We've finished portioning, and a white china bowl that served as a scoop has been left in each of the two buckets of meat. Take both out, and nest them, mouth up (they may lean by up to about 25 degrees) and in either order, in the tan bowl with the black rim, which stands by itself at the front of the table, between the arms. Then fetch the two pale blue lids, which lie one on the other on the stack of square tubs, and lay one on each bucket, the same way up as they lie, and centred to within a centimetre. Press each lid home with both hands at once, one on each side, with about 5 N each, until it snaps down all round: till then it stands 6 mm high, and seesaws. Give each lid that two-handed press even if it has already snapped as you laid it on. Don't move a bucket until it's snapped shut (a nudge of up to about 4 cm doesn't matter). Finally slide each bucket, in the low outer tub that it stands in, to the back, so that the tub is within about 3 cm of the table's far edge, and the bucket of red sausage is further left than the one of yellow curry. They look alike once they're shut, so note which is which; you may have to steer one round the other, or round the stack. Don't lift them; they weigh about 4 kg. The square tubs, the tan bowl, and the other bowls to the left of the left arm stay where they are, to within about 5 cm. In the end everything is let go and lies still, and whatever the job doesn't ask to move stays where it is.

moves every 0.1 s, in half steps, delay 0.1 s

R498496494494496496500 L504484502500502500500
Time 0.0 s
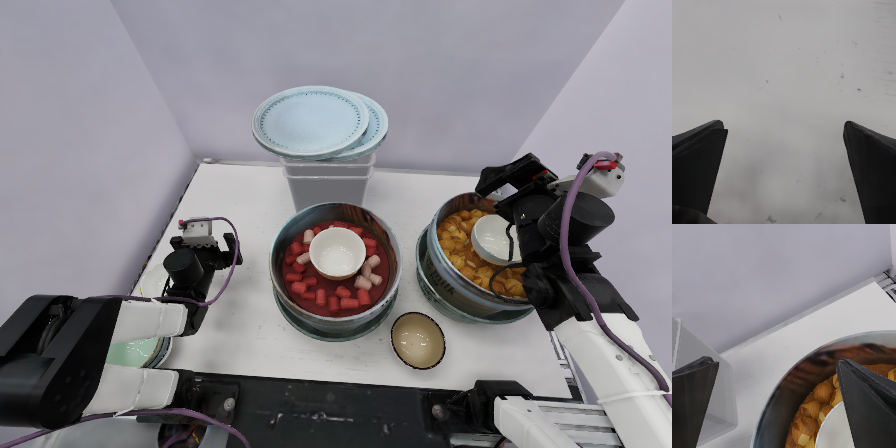C554 R584596343523505597585547478085 L421659345491519598600499510086

R495494490487492493500 L510470505498504500500
R490504477471480484485 L527442514498510502494
R490502465462472475485 L540414525500514504494
R487506453452462467477 L558398530496520506490
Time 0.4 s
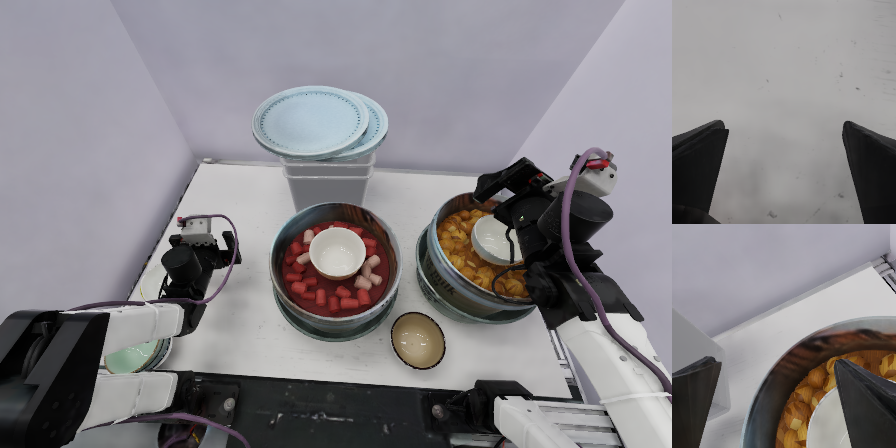C554 R583599341518516597588541477072 L423652347492519598600499508081

R478522443441456462486 L570406521491526509494
R474538438433450461480 L577412513483528511490
R471550436427448459488 L584416502479532514493
R475556432425446457488 L594416491477534516488
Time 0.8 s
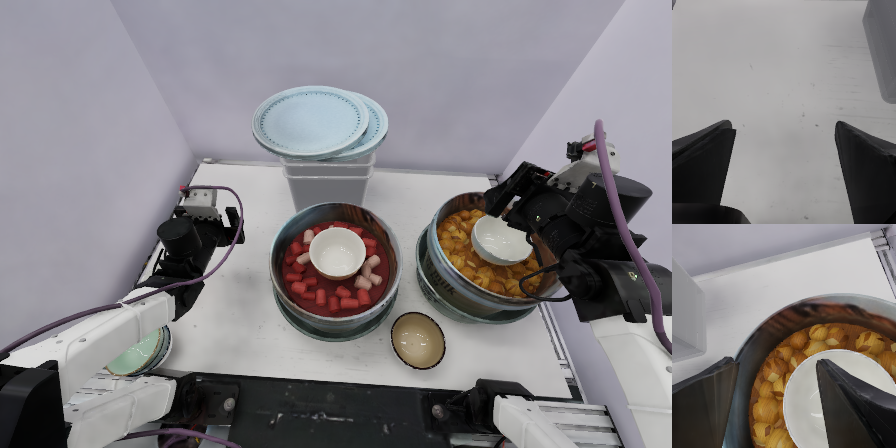C554 R580601333504539592597521487049 L434634352504519598600501496069

R477562427423446457495 L601412479475536516492
R479554429431450461500 L609416458475538518488
R481546433439456466500 L614418442473538520493
R484528443458464475500 L619430418471538522490
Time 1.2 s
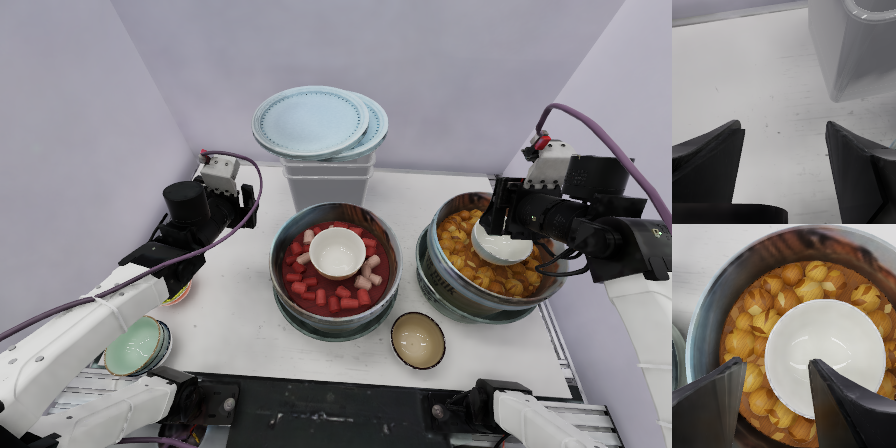C554 R578611326496570572600502505045 L452618350521528594597506476055

R489518457471474480500 L615442402472538524494
R496506472483484487500 L612462388468538528492
R497494486493488492500 L608482382464536533500
R500484496500492494500 L608500382462538537495
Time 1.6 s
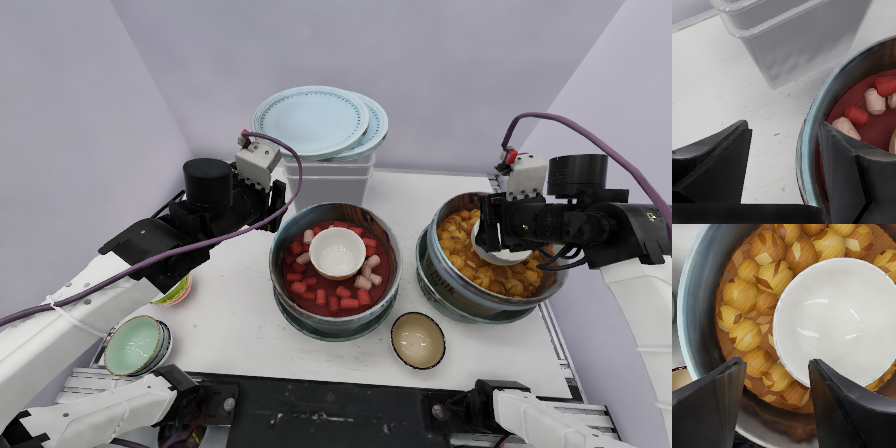C554 R577616320493579561599497515045 L475606335541540582587510452046

R500482500502494496500 L606514380460538537500
R500480502 L598526383460536537500
R500480504 L592528385460536535500
R500484504 L573528401466530530500
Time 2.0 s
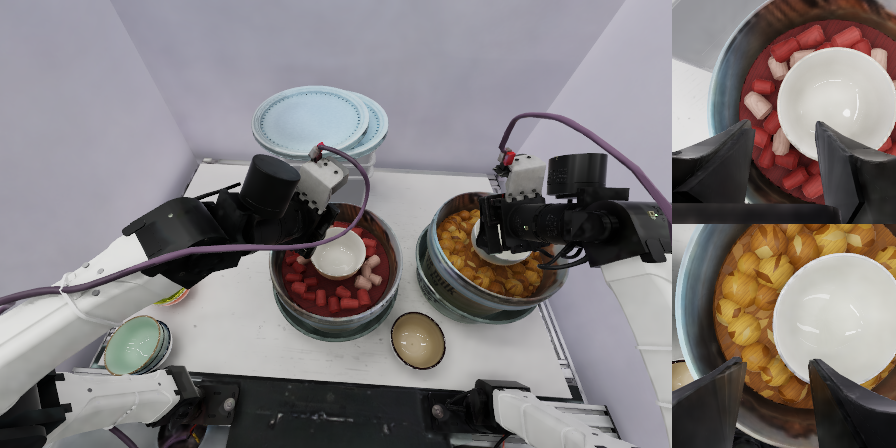C554 R577614320494579560599496516045 L496607318551560562570513430044

R498492500 L560526414470526526500
L535524433477518520500
L523518450483514513500
L508510467488506507500
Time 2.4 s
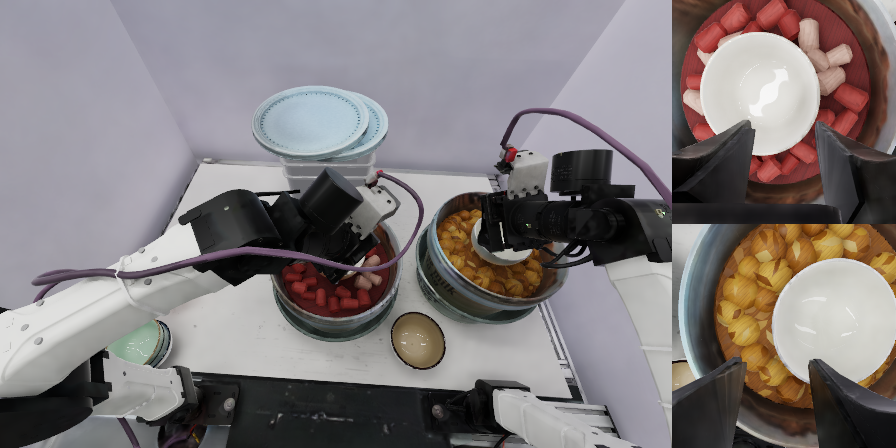C554 R577614320493579561598495517045 L505612308549573548560512421044

L503500482492504503500
L503492488
L503490492
L504490494
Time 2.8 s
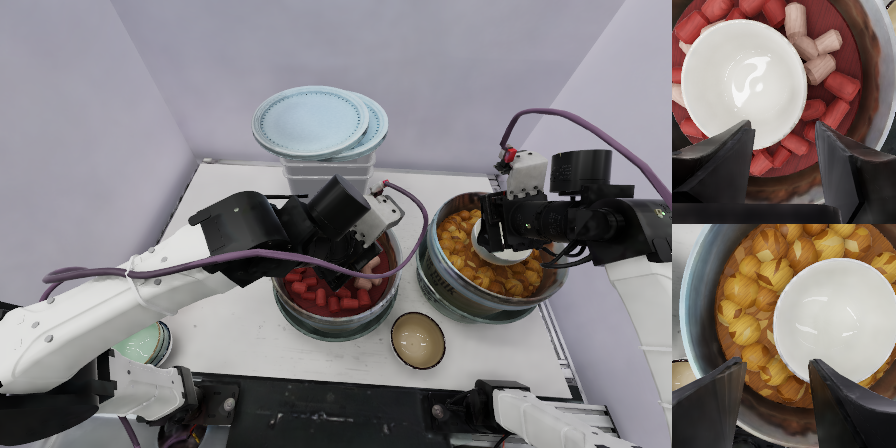C554 R577613320493579561598495518045 L504613306548575546559511420044

L506490494
L506492494
L504496496
L502500496
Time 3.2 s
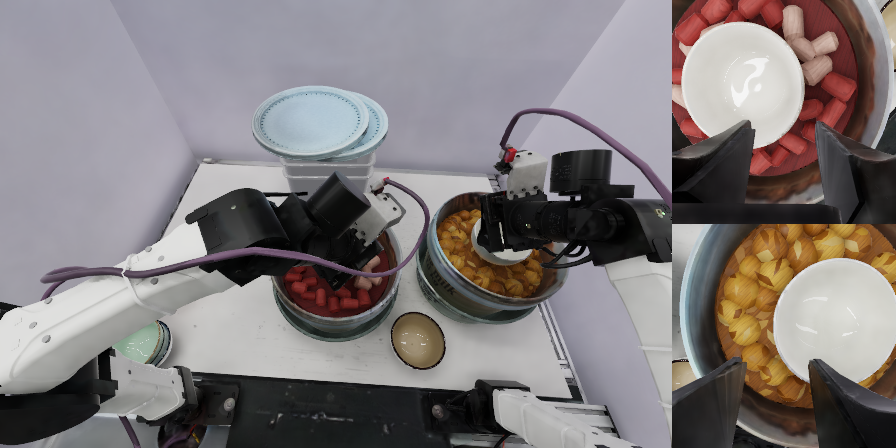C554 R577613320493579561598495518045 L505612306549575545558510419044

hold
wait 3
R502516506 L510518503
R505532510 L520536505
R506560522 L531564512
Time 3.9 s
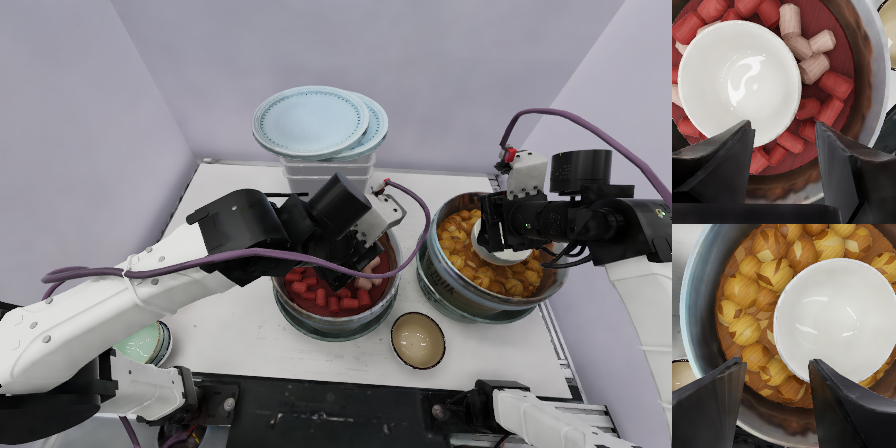C554 R577614320493579561598495518045 L505612305549575544558510419044

R506586528 L537586517
R506578528 L536578522
R504556528506502500500 L532558522504498496500
R504526524510502499500 L525526518505498492500
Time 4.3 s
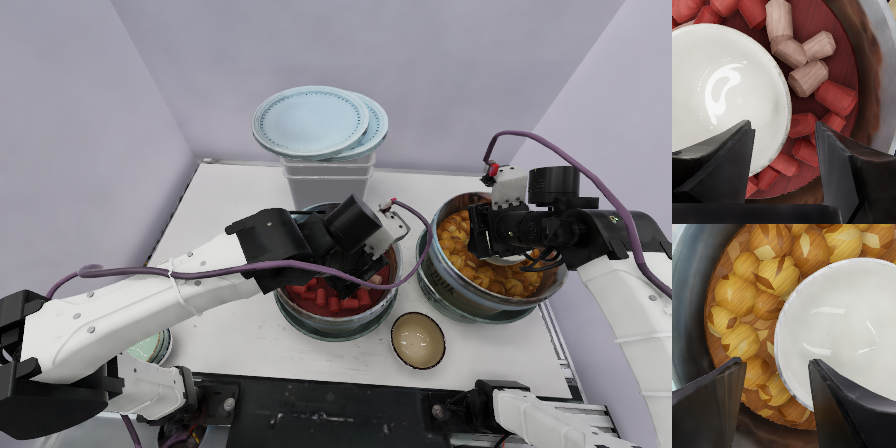C554 R577625322493581558598496518045 L509625306547578543558510419044

R505516518508502499500 L517510513505498492500
R505512510 L511504509504498494500
R504512504 L505506508
R504514500500502500460 L502508506502500498460
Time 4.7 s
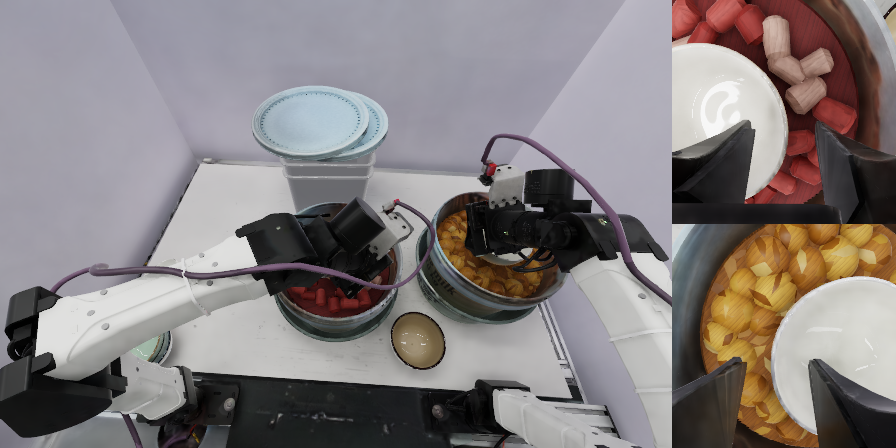C554 R577625325493579561598495518045 L511625308549575544558509419044

R504516498500502500460 L500508504502500498460
R504514498498500500469 L500508504502500500470
R506508498 L498504504502498500495
R504508496 L498504502
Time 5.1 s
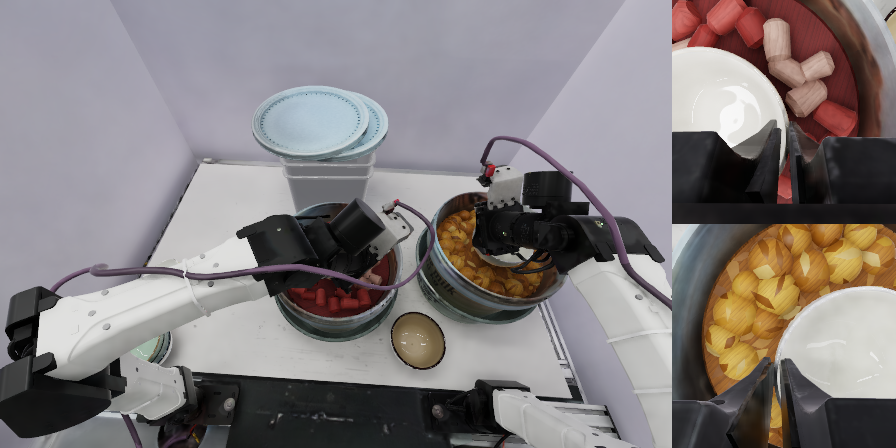C554 R576626325492578562598496518003 L511625308549575544558509419005

R504508496 L500504502
R504490498 L500486502
R504470498 L500466502
R504444498 L500432502
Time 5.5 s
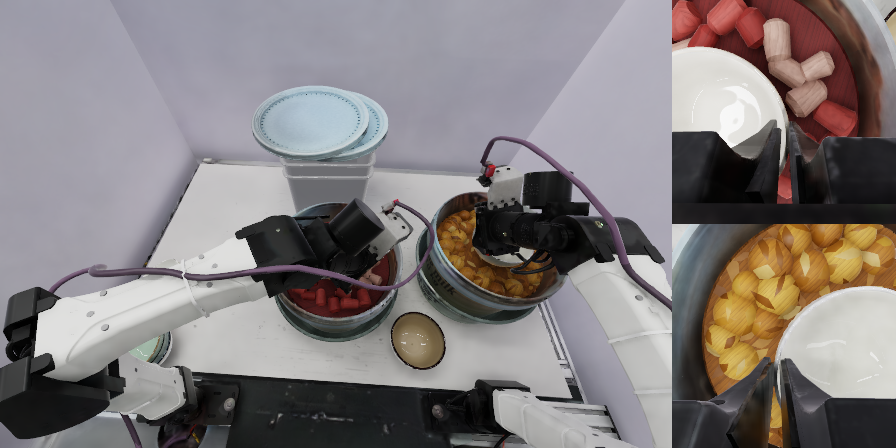C554 R576626325492578562598496518003 L511625308549575544558510419005

R504418498 L498400502
R504394500 L498384500
R504388500506500500498 L492382497
R504402496 L491406489500504500496
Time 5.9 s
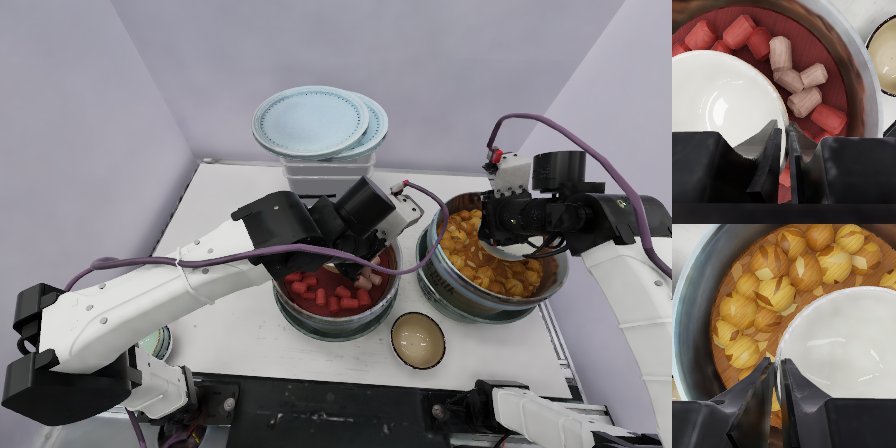C554 R576615326492579561598496518003 L514611309551573545559509420004

R504418494 L494428478498508502496
R503446492 L511458463500518500496
R501464490 L531474450500526496496
R501476492 L560486416503540490496
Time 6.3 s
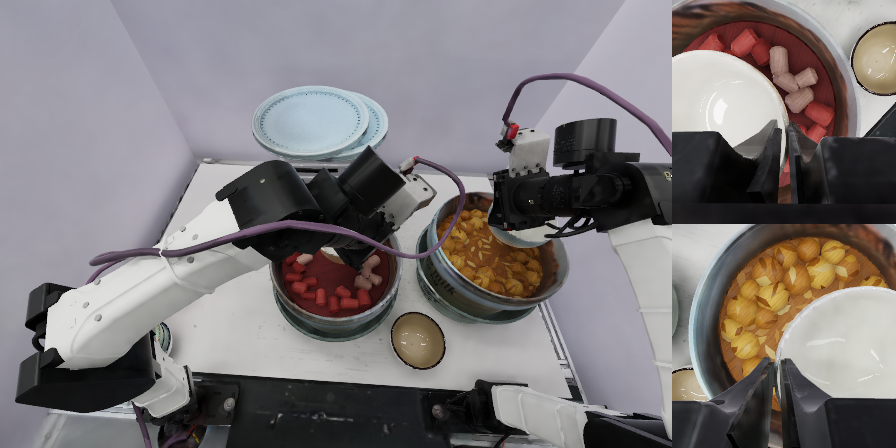C554 R576608325492580560598496518003 L516605306553574542555507417004

R502476496 L583490392507550483496
R502472502508500499498 L601496371509558479496
R502472504510500499498 L606486358510562473496
R502474506508500499498 L599484371510560471496
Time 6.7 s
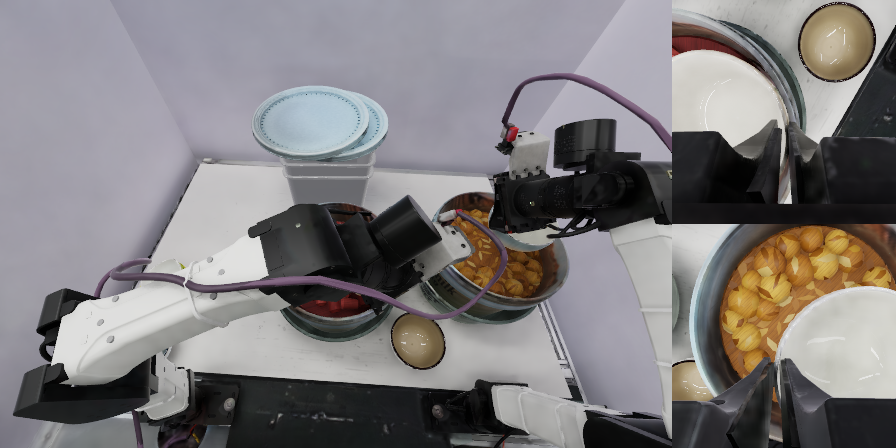C554 R576607324492580559598496518003 L526612289559575528534509406005

R502482504506500500498 L599494373504562470496
R502488502 L601534369488568475496
L601572369477572482496
L584594386465568490494
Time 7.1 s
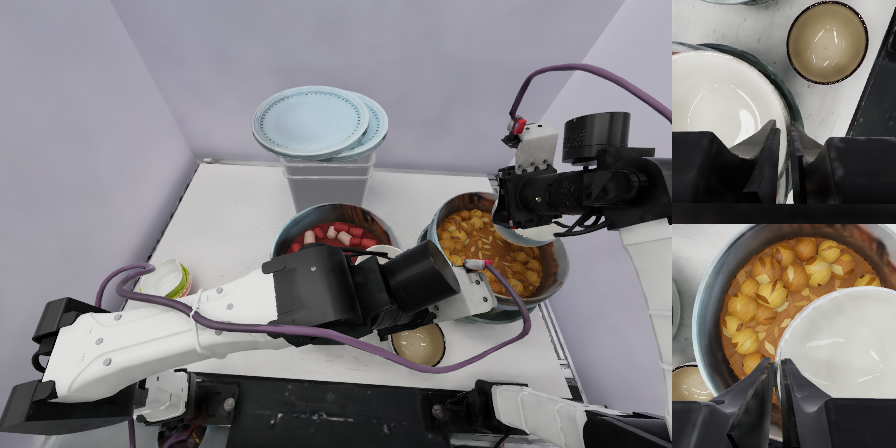C554 R577604325493579561598496518003 L530615284564571529520521404008

L567616397458562501493
L557618402454556507492
L543618405453550511492
L534612407453544515490
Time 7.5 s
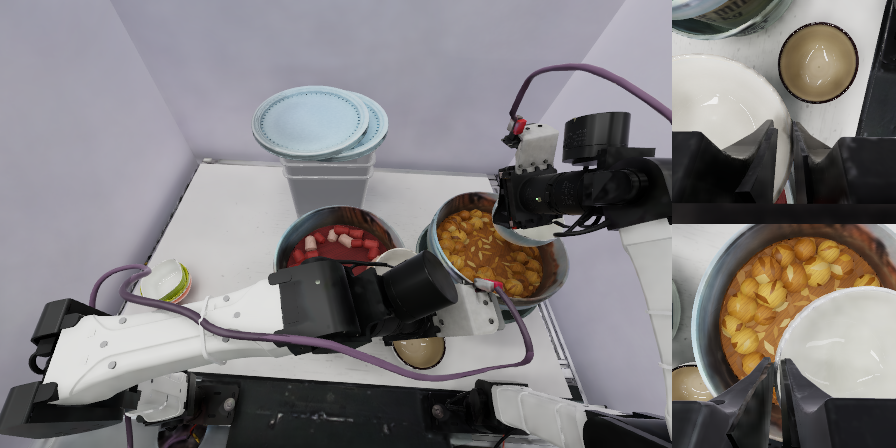C554 R577604325493579561598496518003 L535617283570567522510522403011

L528608408453540517490
L524606408455538519489
L522604408455536519490
L522604410455536519490
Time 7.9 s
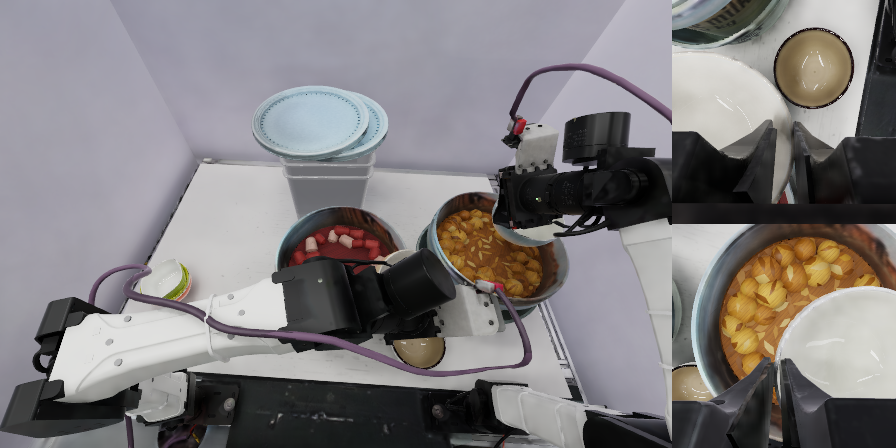C554 R577604325493579561598496518003 L535617283571567520508521403012

L522604410455536519490
L522604410455536519490
L522604408457536519490
L522604408457534519490
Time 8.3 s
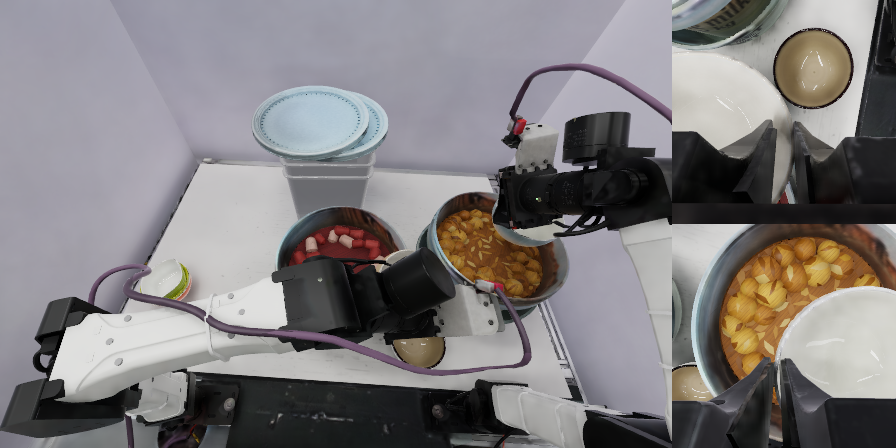C554 R577604325493579561598496518003 L535617283572567520508521402012

L522604410457534519490
L520604408457534521490
L520604408457534521490
L520604408457534521490
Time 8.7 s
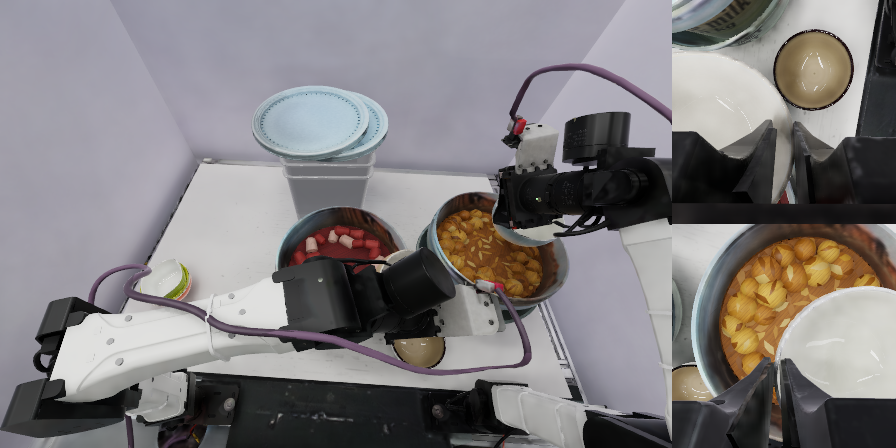C554 R577604325493579561598496518003 L536618283572567520508521402012

L516590421457530519490
L513578433457526517490
L510558449457518515490
L506538466457512513490
L502520478459506513490
L499508488463502513490
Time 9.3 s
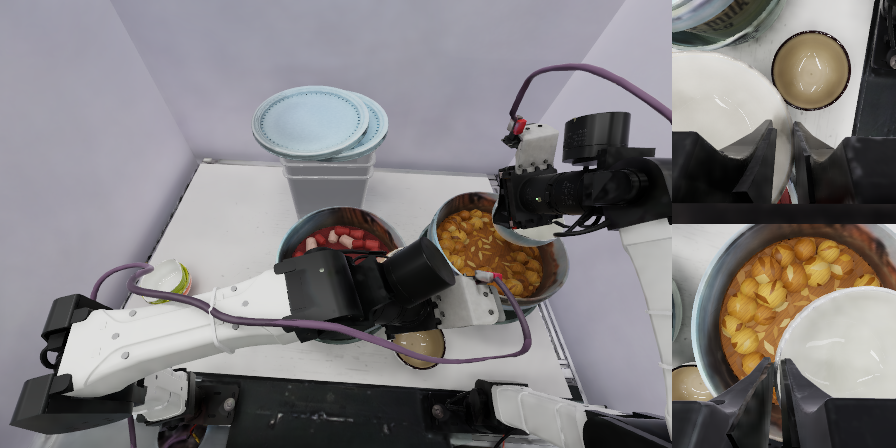C554 R577604325493579561598496518003 L536617285572568516509514401012

L497496482469506514490
L496478478475508514490
L494466472479512512490
L492458467481514511492
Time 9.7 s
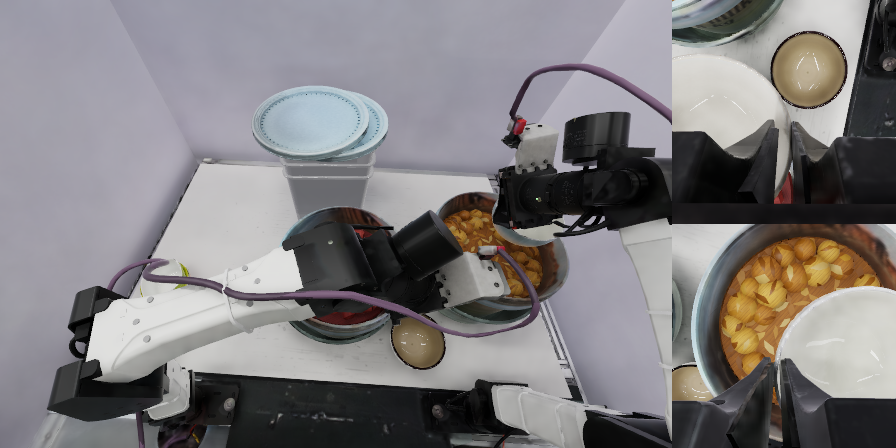C554 R577605325493579561598496518003 L537613288569571514511508401007

L491460461483516509494
L493460456484516507495
L495462460486516503495
L495462464490514499500
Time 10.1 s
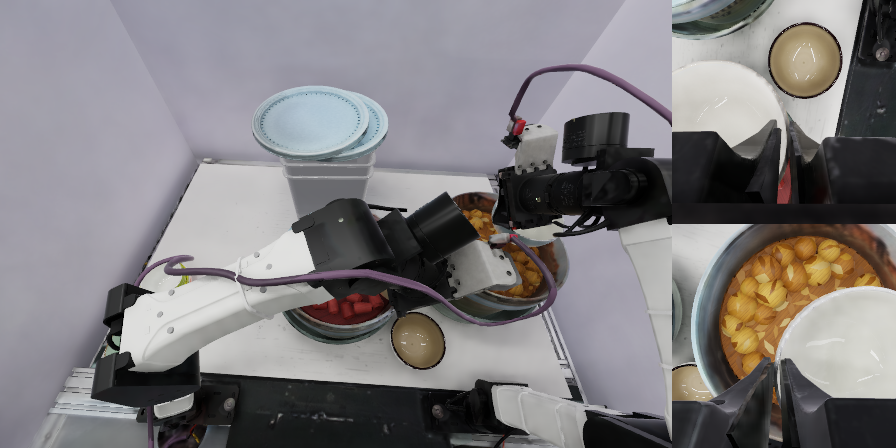C554 R577605325493579561598496518003 L537609287565575509508504400005

L492472470492512499496
L488480479496508500496
L491478485498506498496
L491478487500506496496
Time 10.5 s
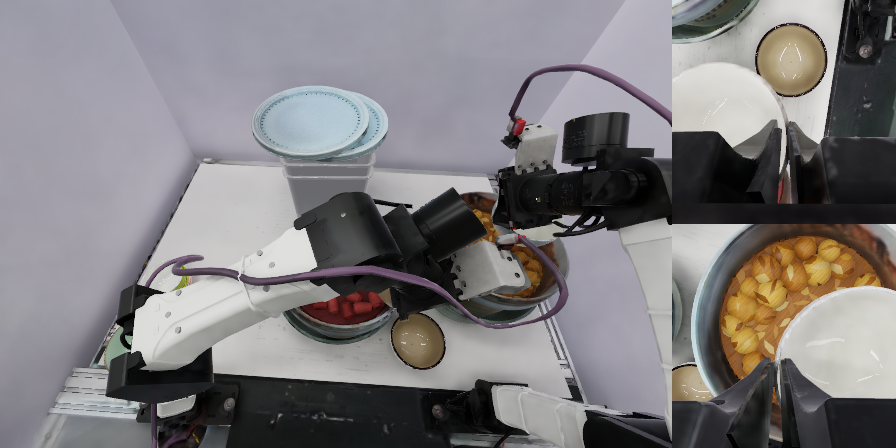C554 R577605325493579561598496518003 L537608285564576504506501400005

L493478488500506496496
L495478490500504496496
L495478490
L500484494
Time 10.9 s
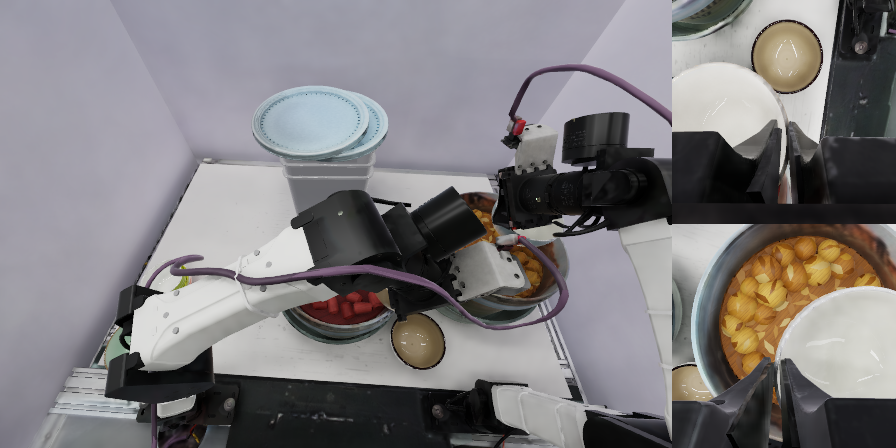C554 R577605325493579561598496518003 L536606283565576503505500400005

L500494500
hold
L500498504
L500498504
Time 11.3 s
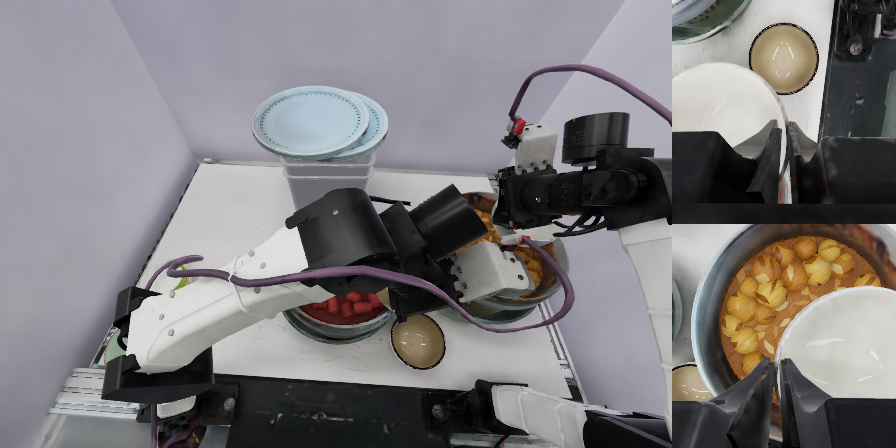C554 R577605325493579561598496518003 L536606283565576502504500400005

L500498504
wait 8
L510494493502498496496
L517490483503496492496
L541486457507492481496
L563482429508490471496
L578488412509486461496
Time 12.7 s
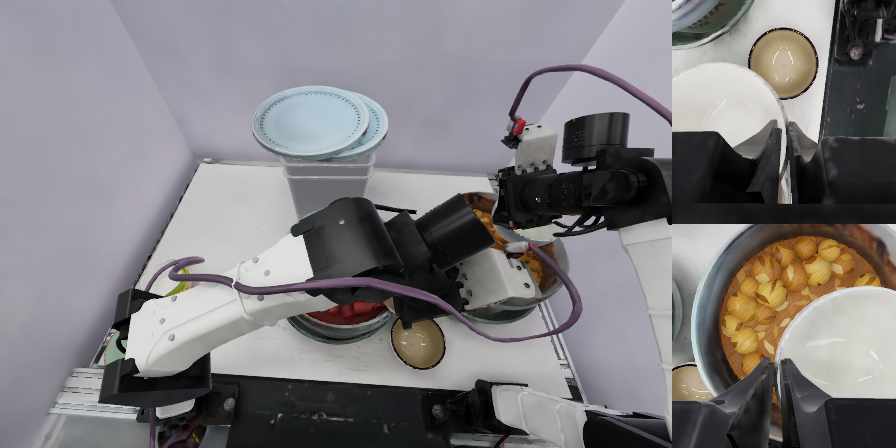C554 R577605325493579561598496518003 L539608278566575504504502400005

L588486414511482451496
L580516446509478453496
L575542479507478455496
L561568510503480464496
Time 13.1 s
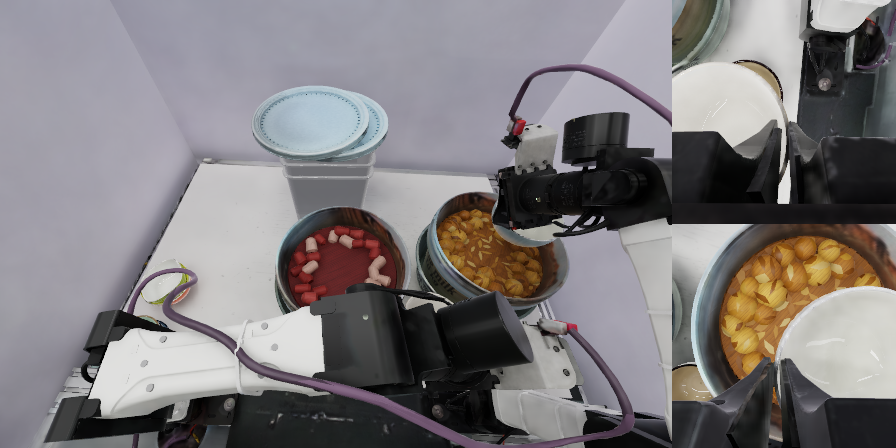C554 R577605325493579561598496518003 L548617262575566507505505400005

L550582529504482470496
L544578529502488472496
L540572529502490472496
L534562532502492474496
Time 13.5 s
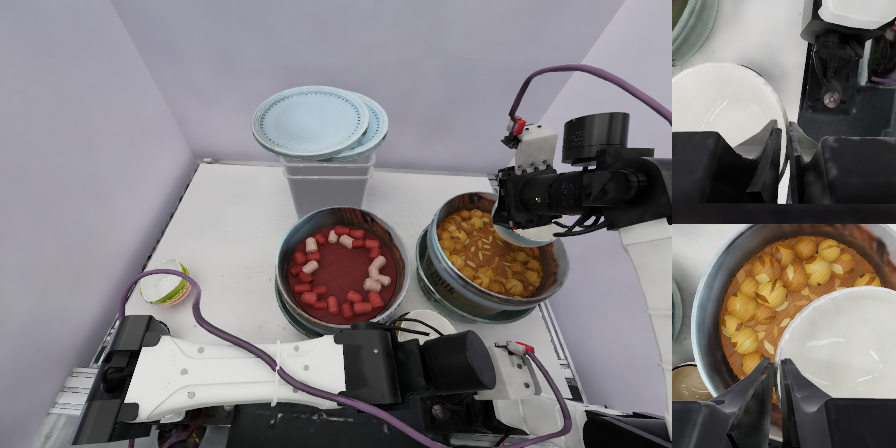C554 R577605325493579561598496518003 L550638264576564511509506401005

L530560534502492476496
L524558530500492478496
L520562529501494482496
L518562523501496486496
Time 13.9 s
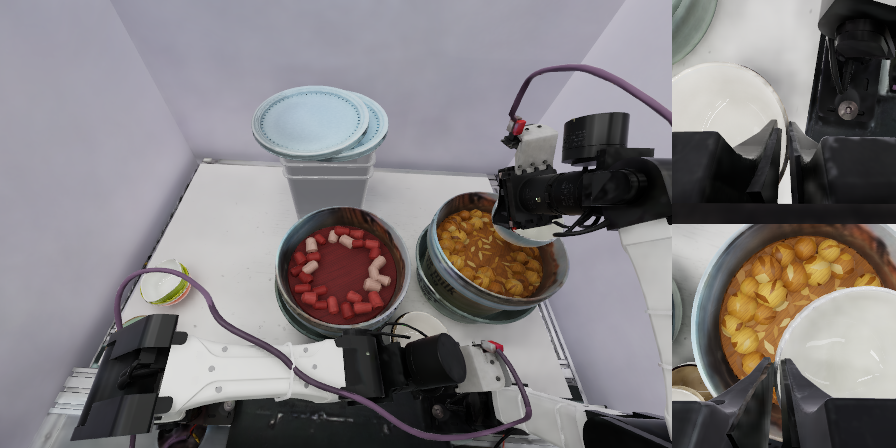C554 R577605325493579561598496518003 L551648267579559513512506401005

L517558519501496490496
L517548515499498490496
L513544511500498494496
L507536510
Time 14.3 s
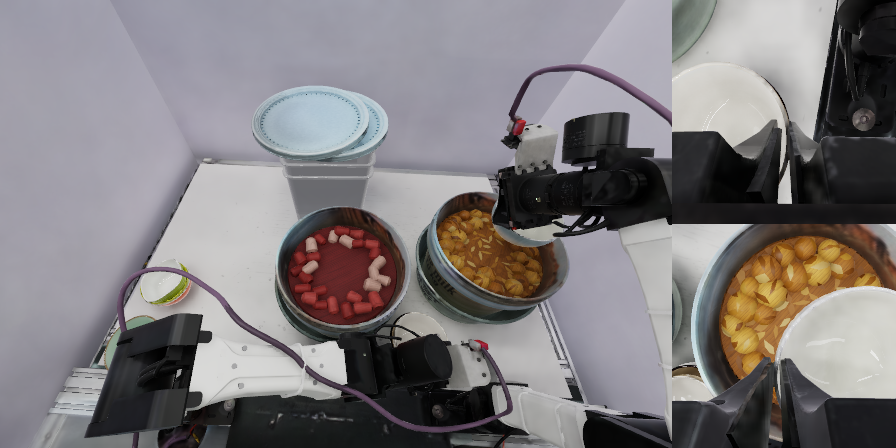C554 R577605325493579561598496518003 L552654269582556514513506401005

L504528506
L502522504
L502520504
L500520504
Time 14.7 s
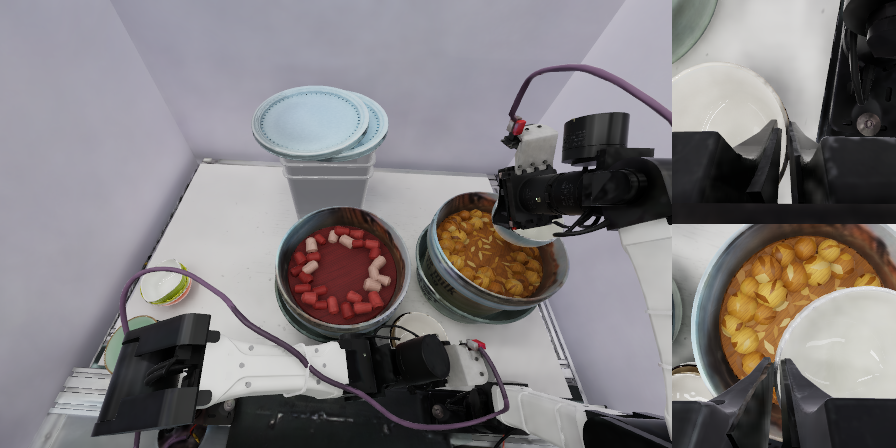C554 R577605325493579561598496518003 L553655269582556514513506401005

L500520504
L500518504
L500512502
L500504502
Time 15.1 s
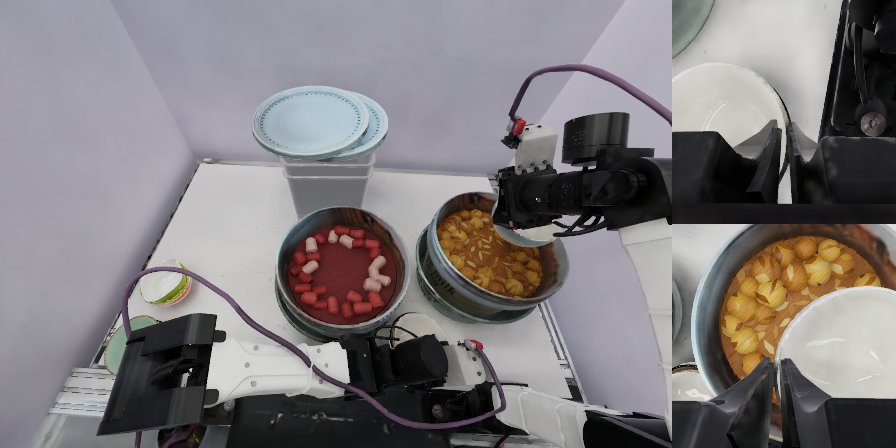C554 R577605325493579561598496518003 L553658270581556515513506401005

hold
L502496500
L502496500
L502496502
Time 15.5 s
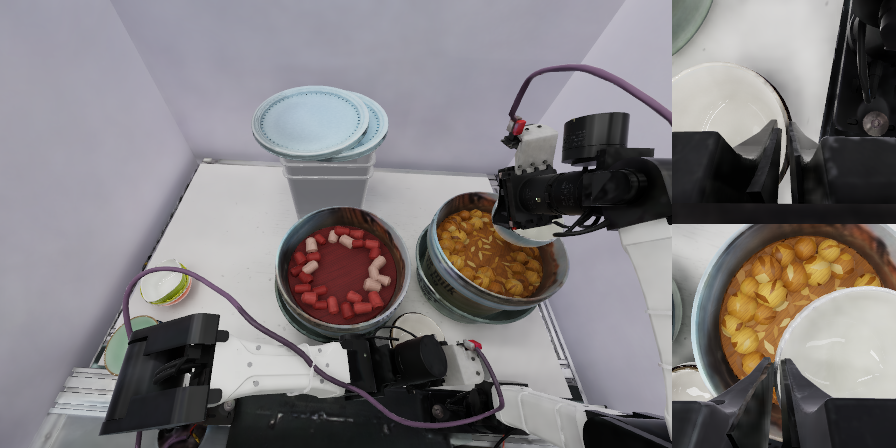C554 R577605325493579561598496518003 L553658270581556515514506401005

L500496500
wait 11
L500496500500500498517
L500498500500500500517
L500498500500500500515
L494504498
L492506499
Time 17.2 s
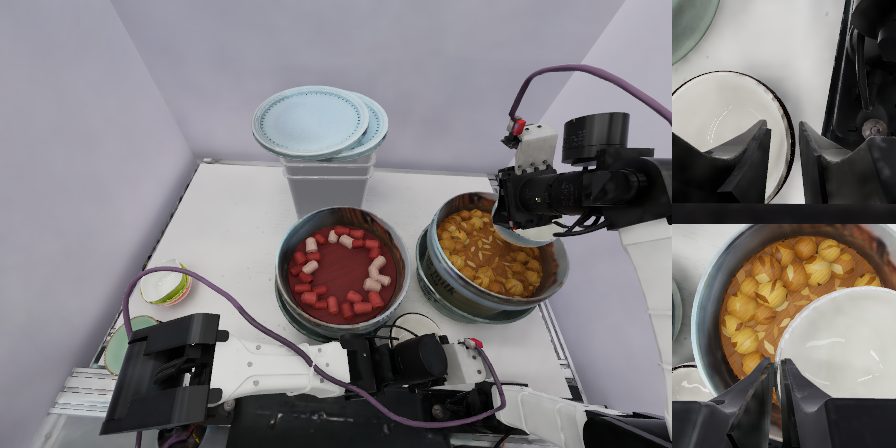C554 R577605325493579561598496518003 L554657270583554515514506401020

L492506499
L492506499
L492506499
L494506498
L496476498
L498446500
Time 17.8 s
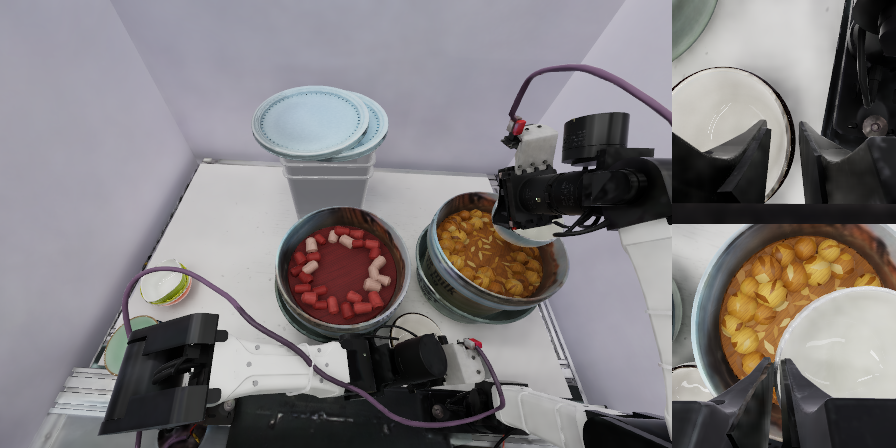C554 R577605325493579561598496518003 L552658270582556515514506401020

L502416500
L506392502
L491380519514504495509
L472382534526504500509
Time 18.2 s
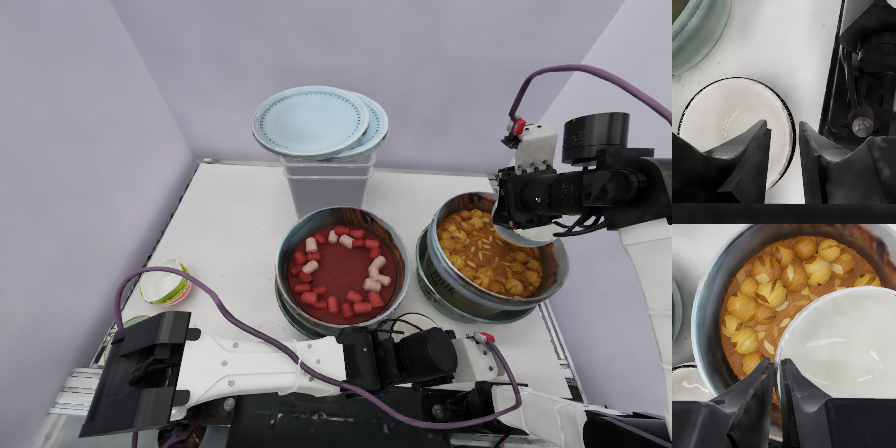C554 R577605325493579561598496518003 L553643270583553515514506401023

L450382560544506501518
L441378576558508502512
L427380599568508501520
L420384614572506501512
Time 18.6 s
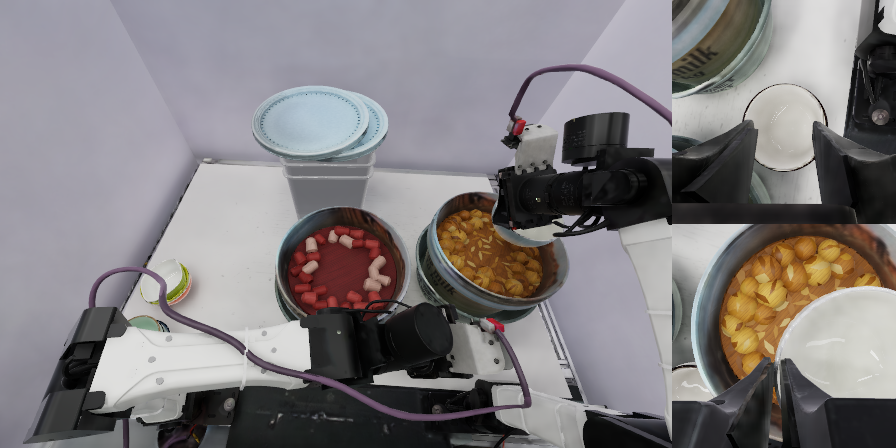C554 R577605325493579561598496518003 L545623279585547522510526404043

L409402629572506501518
L397424636570504503511
R485494485502492500498 L392458640567504507516
R472490470502484500498 L397472638563506506510
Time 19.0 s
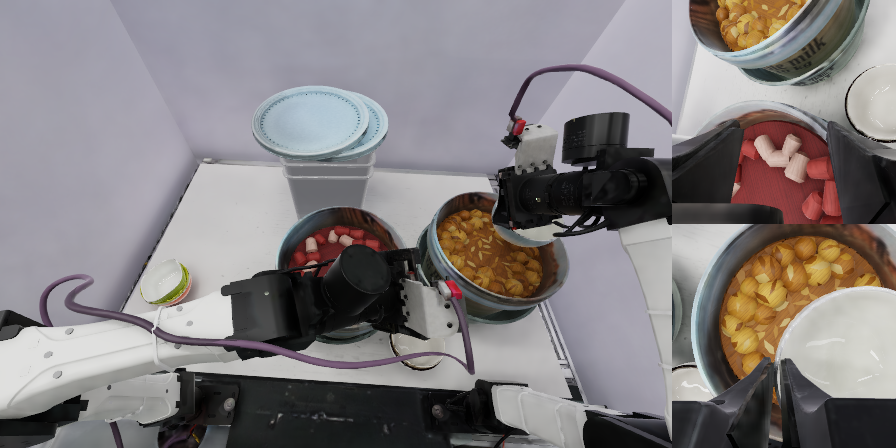C554 R577605325493579561598496518003 L527606300585536538513556418064

R431486433504462502498 L403476631562508504514
R397482401504440504498 L405474625562512502508
R365498375504422504498 L402466617564514502510
R356510364504414504498 L400458611568514503506
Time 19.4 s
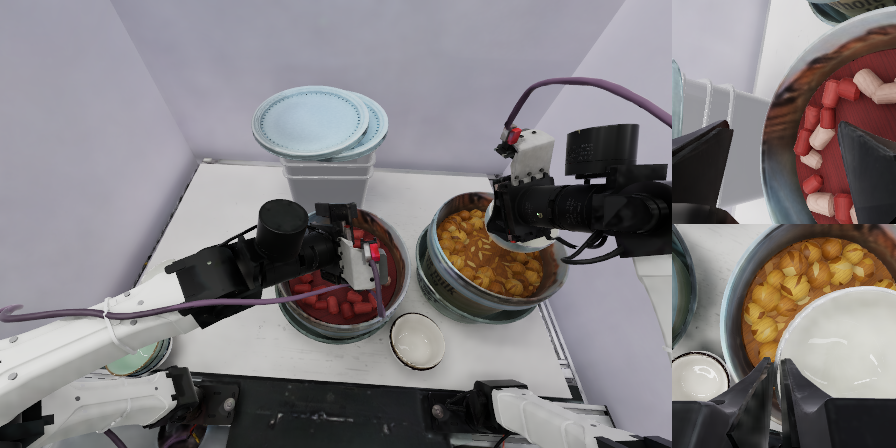C554 R565601314479575563592494538003 L506603323583527549514576436079

R378526358498414502498 L393456598573514507506
R402530357494416500498 L388456588577514513500
R448526353488424497498 L387456576579514516500
R477524345482428495498 L389454570581512518500
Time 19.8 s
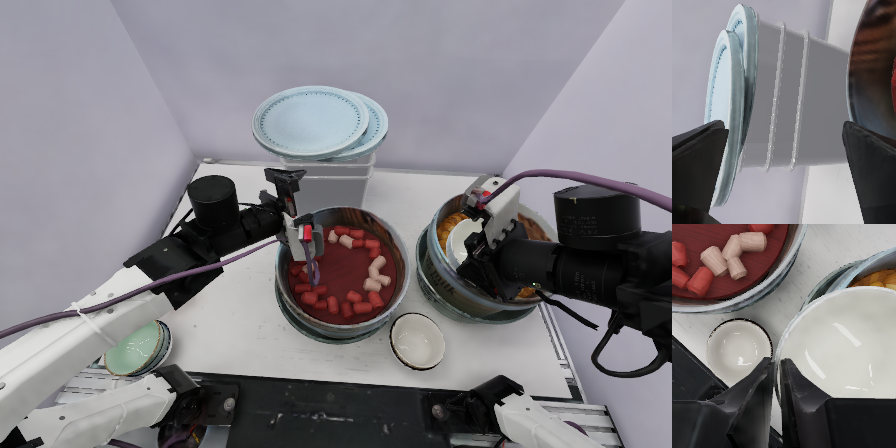C554 R548603292452572550568494573003 L482598340580514559510592463084

R498534354477438494498 L416454562572514519500
R506548363475446492498 L440454560563514518500
R506578387477454492498 L490466563545516513500
R506602407477462492498 L523486573529516508500
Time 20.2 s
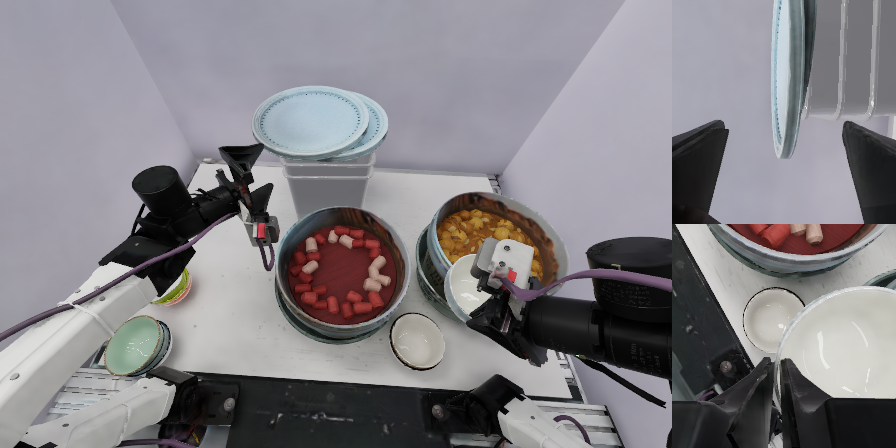C554 R549607272442575533547497588003 L467592349579503561502600492084

R505604435481472493498 L544502577516512505500
R499592458488480497498 L544508579512508501500
R493562480494486500498 L539516563510506501500
R489542493498490502498 L536522550508506499500
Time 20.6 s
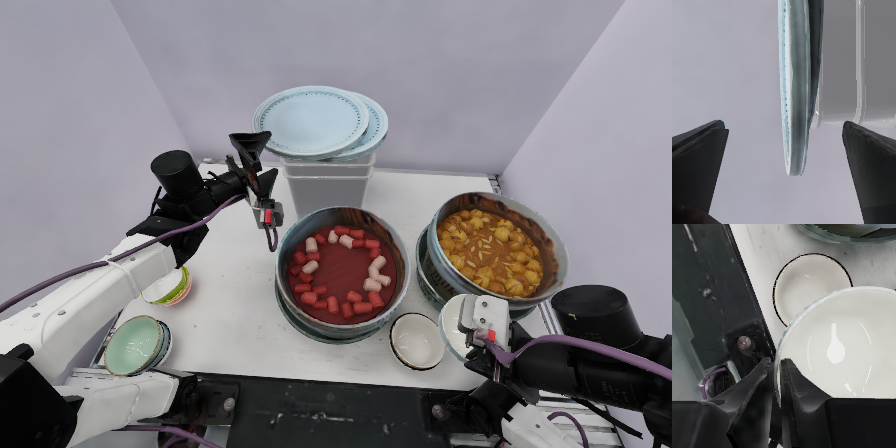C554 R551624264443579522539503592003 L470594361581503559500600496084

R486514501500492504498 L528514530508504499500
R486504503500492504498 L521502519508504499500
R488498501498492502498 L519496511508504499500
R490500499496492502498 L517498511506504500500
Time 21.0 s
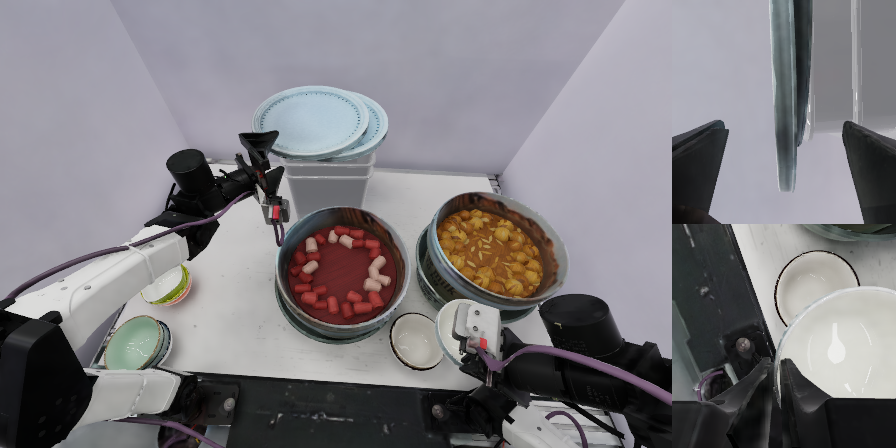C554 R551626264442578523539501592003 L472596363581501558500600497084

R490500497496492502498 L517502511
R490500497496492502498 L517504511
R492502497496494500498 L515506509
R494502498 L508504505
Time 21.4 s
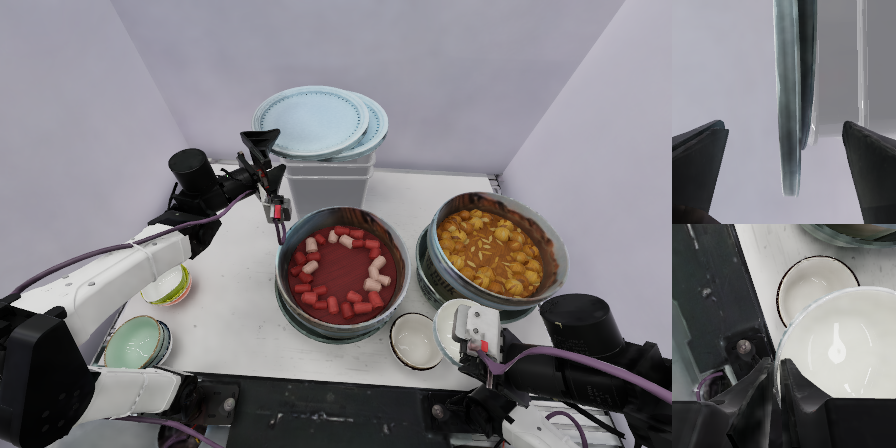C554 R550625264441578521536502593003 L473596364582501557500600499084

R496502500 L504500502
hold
hold
hold
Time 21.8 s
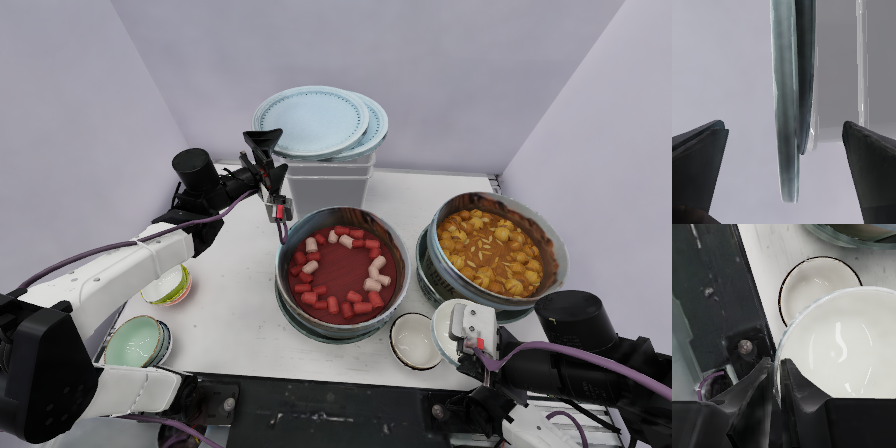C554 R549626264441578520536503593003 L474596365582500557500600500084

hold
hold
R494508504
R486516507
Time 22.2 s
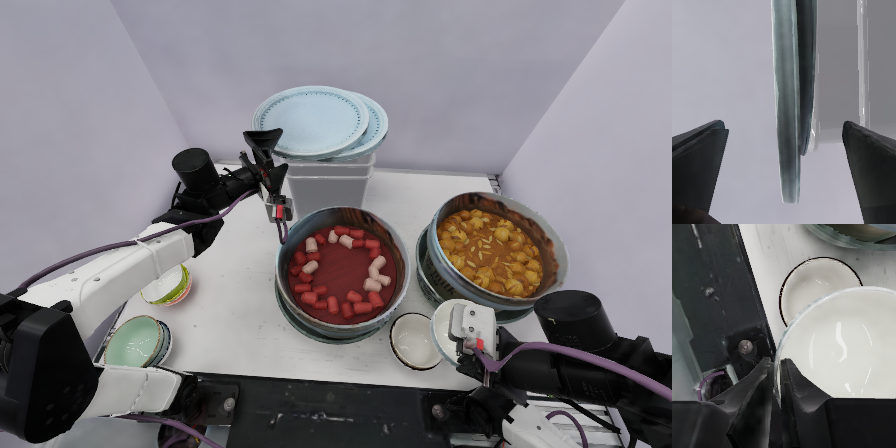C554 R549626264441578520535503594003 L474596365582500557500600500084

R465542520 L500502500498498500460
R450562534500508500498 L500502500498498500460
R449576542504512500498 L500502500498498500460
R451578548506516504498 L498502500498498500460
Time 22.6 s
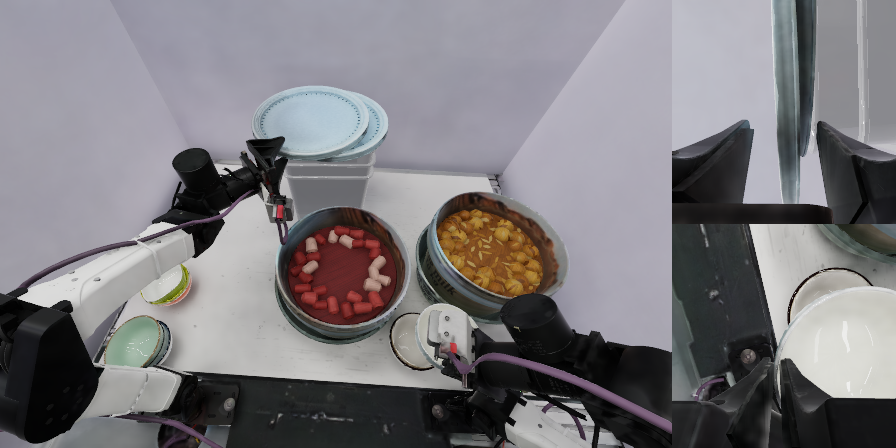C554 R543636264441580512529506596003 L474596364583500556500600500041

R465576545508518505498 L496502500498498500460
R479574538508516505498 L498502500498500500475
R488560529511512507498 L498502500498500500485
R492548523511510507498 L498502500498500500485
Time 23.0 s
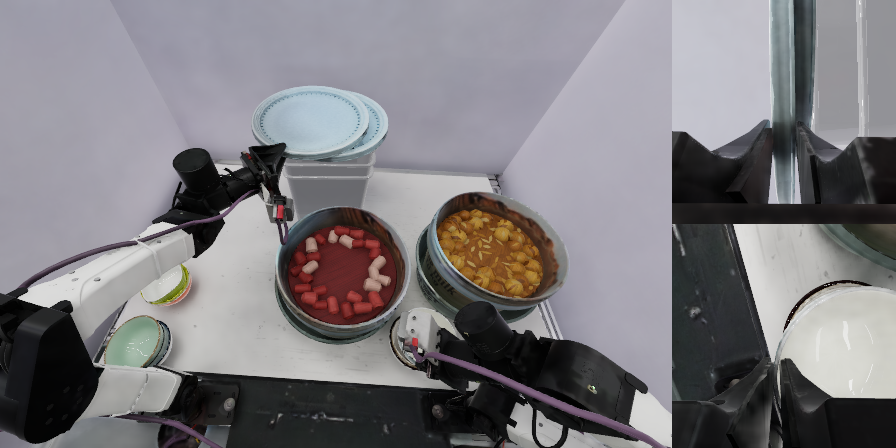C554 R540650267443581514532507594003 L474596364583500556500600500016

R493530521511508507498 L498502500498500500485
R495524516508508505498
R499514510506508504498
R503506508504506502498
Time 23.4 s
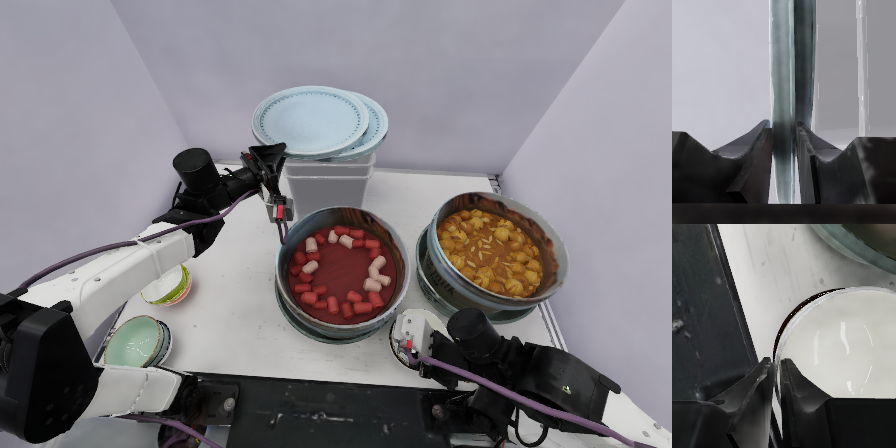C554 R539656269441579518533504594003 L474596364583500556500600500016

R500498506502506502519 L498476496
R500496504502506502519 L497450490
R500496504502506502516 L508434469500496498490
R504500502 L518426445504494496490
